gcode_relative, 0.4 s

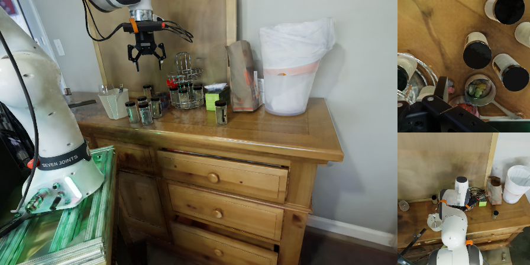R 302 307 208, -6 -1 -100, -98 19 6, 87. Camera 228 -595 325, 25 86 -44, 94 -32 -10

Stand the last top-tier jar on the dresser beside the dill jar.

M2
